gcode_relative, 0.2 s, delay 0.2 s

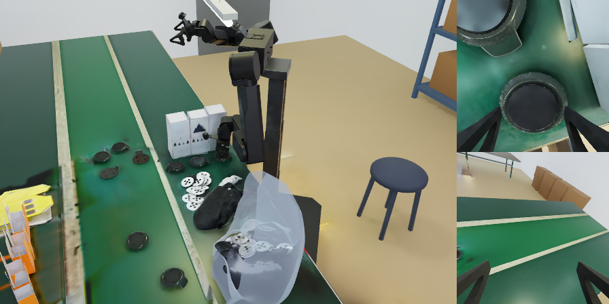R 581 -202 530, 96 0 -29, 9 -95 30, 99. L 250 97 40, 12 1 -99, 20 -98 2, 72. Base. Camera -202 1735 1205, 20 -80 -56, -97 -25 0

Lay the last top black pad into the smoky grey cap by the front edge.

T1 G91 G1 X0.0 Y0.0 Z0.0 A0.0 B0.0 C0.0 S98.8
T2 G91 G1 X-0.9 Y1.5 Z15.3 A1.0 B-1.1 C0.5 S87.0
